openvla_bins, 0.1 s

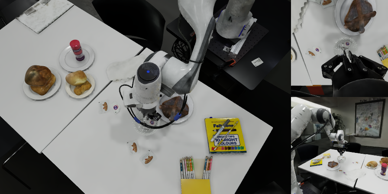R 6 83 1004, -1 46 89, 76 58 -29, 17. Camera 1037, 0 -46 -89

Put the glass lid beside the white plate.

129 122 119 128 129 128 0
